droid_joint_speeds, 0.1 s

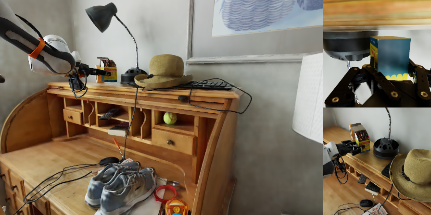R joints 14 13 0 -102 -135 155 141, 783 171 482, 99 -6 -12, 7 100 3, 62. Camera 233 -665 473, 77 61 -19, 62 -78 1

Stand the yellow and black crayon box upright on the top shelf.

[0.00, 0.01, 0.00, 0.01, 0.01, 0.00, 0.00, 0.76]
